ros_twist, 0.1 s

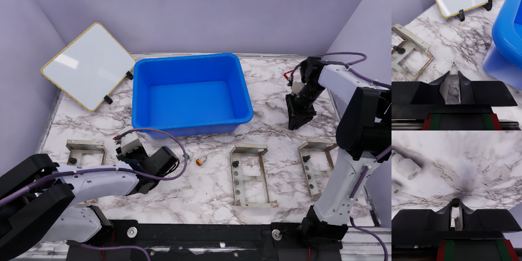R 376 -337 18, -1 0 -100, 2 -100 0, 20. L 253 255 32, 75 57 -33, 59 -81 -4, 22. Camera -24 32 715, 47 0 -89, 1 -100 1

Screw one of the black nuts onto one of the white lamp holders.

right_twist: {linear: {x: -0.039, y: 0.062, z: 0.138}, angular: {x: 0.23, y: -0.22, z: 0.39}}
right_gripper: {position: 0.000}
left_twist: {linear: {x: -0.009, y: -0.023, z: 0.183}, angular: {x: -1.26, y: 0.06, z: -0.48}}
left_gripper: {position: 0.000}
